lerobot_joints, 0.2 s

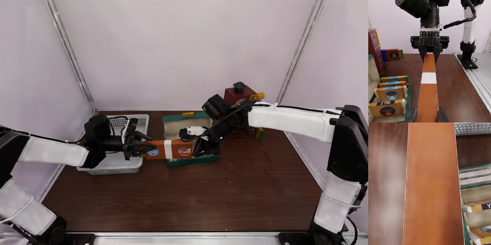R joints 46 104 87 -46 -24 -38, 255 -37 159, -1 58 -82, 100 1 -1, 11. L joints -24 88 34 47 66 6, 255 120 206, 1 -100 -5, -100 -1 1, 21. Camera -176 10 659, 77 0 -63, 0 -100 0
{"right_j1.pos": 45.8, "right_j2.pos": 104.4, "right_j3.pos": 87.0, "right_j4.pos": -46.3, "right_j5.pos": -24.4, "right_j6.pos": -38.5, "right_grip.pos": 12, "left_j1.pos": -23.5, "left_j2.pos": 88.0, "left_j3.pos": 33.7, "left_j4.pos": 47.4, "left_j5.pos": 65.7, "left_j6.pos": 6.1, "left_grip.pos": 22}

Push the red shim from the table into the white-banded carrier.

{"right_j1.pos": 46.5, "right_j2.pos": 104.9, "right_j3.pos": 87.1, "right_j4.pos": -44.1, "right_j5.pos": -25.2, "right_j6.pos": -38.0, "right_grip.pos": 0, "left_j1.pos": -23.5, "left_j2.pos": 88.0, "left_j3.pos": 33.7, "left_j4.pos": 47.4, "left_j5.pos": 65.7, "left_j6.pos": 6.1, "left_grip.pos": 0}
